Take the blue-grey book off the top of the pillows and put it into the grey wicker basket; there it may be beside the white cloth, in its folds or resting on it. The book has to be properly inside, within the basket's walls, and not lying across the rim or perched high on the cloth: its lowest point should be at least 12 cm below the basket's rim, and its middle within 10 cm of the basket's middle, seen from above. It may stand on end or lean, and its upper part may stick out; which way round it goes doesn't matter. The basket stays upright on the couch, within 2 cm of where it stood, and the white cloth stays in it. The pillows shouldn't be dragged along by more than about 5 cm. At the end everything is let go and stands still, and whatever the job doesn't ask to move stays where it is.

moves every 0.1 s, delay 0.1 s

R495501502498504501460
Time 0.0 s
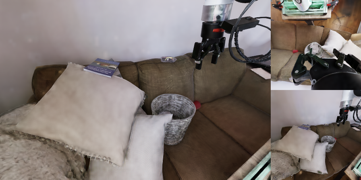C534 R576562386514599491414508449089e663472322

R490502504496509502460
R479505507491518503460
R469506512487525505468
R457508519482534506478
R448510524478541507488
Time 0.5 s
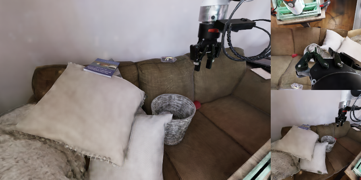C534 R572564386509598482407502464051e660472327

R443510528475544506500
R441510530474546505500
R441509532473546503500
R442508533472545502500
R443506535470544500500
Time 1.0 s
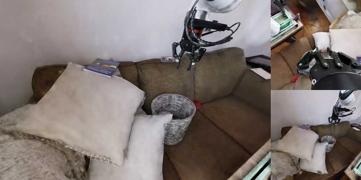C534 R554569394483588455403492521044e650476344

R445505537469544499500
R446504540467543498500
R448504542466542497500
R450504545465540496500
R452505547464539496500
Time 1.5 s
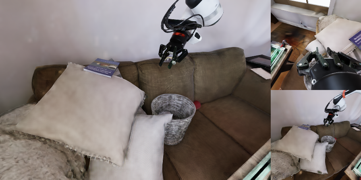C534 R537572406454567442429511569044e642483360

R454506549463538496500
R456506551461537496500
R459507552460535496500
R460507554459534496500
R463509556458533496500
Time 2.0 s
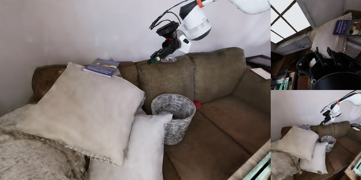C534 R522575422429543445468551580044e637494374

R464509557457532497500
R467511558456531498500
R469512558455530499500
R472513559455528500500
R474513559455527501500
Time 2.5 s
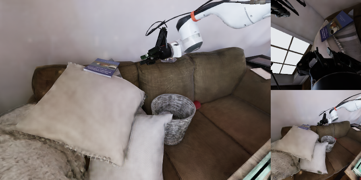C534 R512581440410520462500588548044e634505384

R477511554460524502500
R480509549465521502500
R483506540472517502500
R486502533478513502500
R490499524486509502500
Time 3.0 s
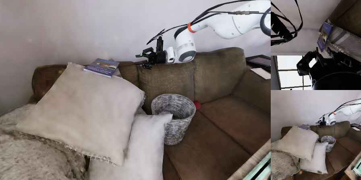C534 R506587456402507482507600504044e632515390

R493497517492505501500
R495496513495503501500
R495495511497503501500
R496496509498502501500
R496497508498502501500
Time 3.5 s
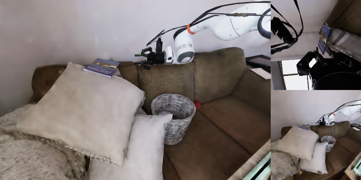C534 R504587459401506486506600495044e632517391

R497498507
R498499505
R499500503
hold
hold
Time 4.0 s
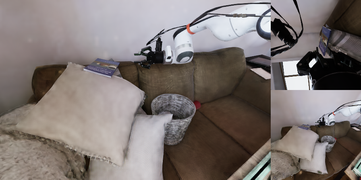C534 R504587461401505487505600493044e632518392

hold
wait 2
R495504500500502501500
R489509500500504502500
R478520500500508505500
R468530499501511506500
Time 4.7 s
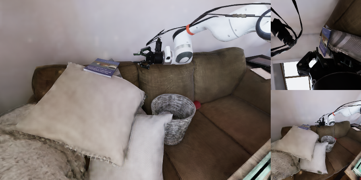C534 R502587461401503490504600491044e631520392

R460538499501514508500
R455542500502515508500
R455537502502513507500
R457531505503511506500
R460518508503508504500
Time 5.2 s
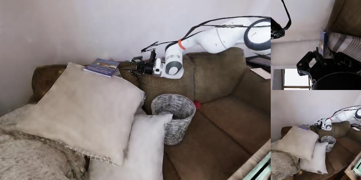C534 R488599460400494508493599489044e624532393

R462508509504505502500
R463501509504503501500
R464497508504502500500
R468497506
R472499504
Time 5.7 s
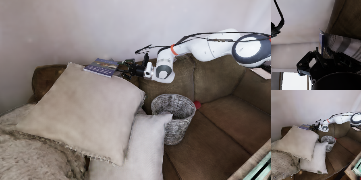C534 R477602463401490513489599490044e617544391

R480501502
R487503500502499499500
R492504499503498499500
R494503497503498498500
R494503496503497498500
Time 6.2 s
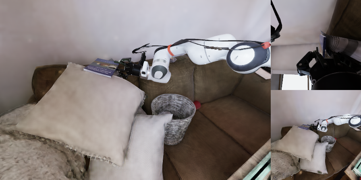C534 R472601465402489516488599490044e613550388

R494502494503497498500
R494501494502497498500
R496501495
R498501497
hold
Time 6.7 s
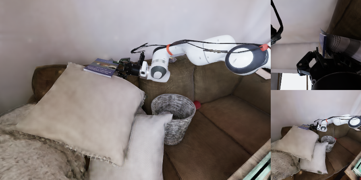C534 R470602463401490513489599492044e612551387

R502502501
R502501502
hold
hold
hold
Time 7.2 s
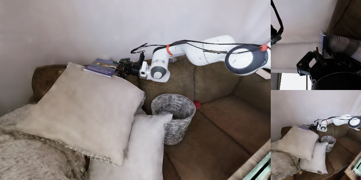C534 R471602463401491512490599492044e612552387

hold
R501500500500500500460
R501500500500500500460
R501500500500500500460
R501500500500500500468
R500500500500500500478
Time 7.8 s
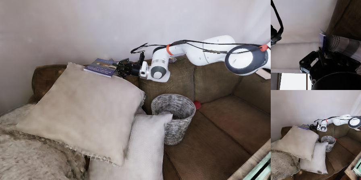C534 R471602463401491512490599492016e612552387

R500500500500500500489
R500500499500500500490
R500500499500500500490
R500500499500500500490
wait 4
R501494499
R503489499
R507478498
R512466497502500500490
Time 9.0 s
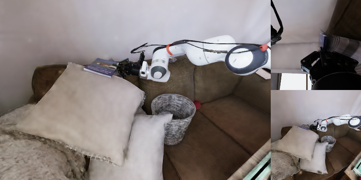C534 R471602463401491513490599492010e613550388

R521453495506499498490
R529443492510498497490
R542439487515497495490
R552439482520496493490
R564442476525494491490
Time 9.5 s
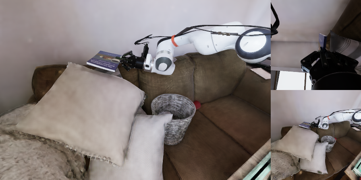C534 R477588465401492512492600502010e619535390

R573445472529493490490
R580451469531493489490
R585455468533493489490
R586464468533493489490
R586471468533493489490
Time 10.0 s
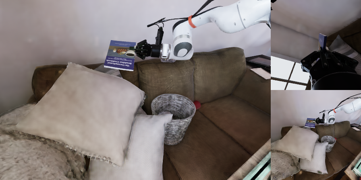C534 R499571460400502503503592539010e633508385

R585480469533493489490
R583486470533494490490
R581491471533494491490
R580493472533494491490
R577496474532494492490
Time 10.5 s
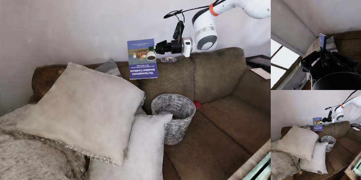C534 R526569453402518499511566574010e645490373

R575498475531494493490
R569505476528494494490
R565511478526494495490
R558521480522495496490
R553528482520496498490
